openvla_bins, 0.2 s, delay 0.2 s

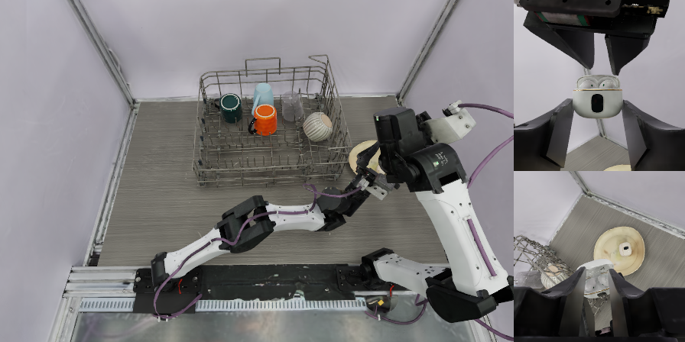R 361 -80 704, 64 -41 66, 57 82 -5, 28. L 341 -55 749, 55 -78 -31, 79 60 -10, 54. Camera 941, -3 -51 -86

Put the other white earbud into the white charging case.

128 128 128 128 128 128 83 128 128 128 128 128 128 124
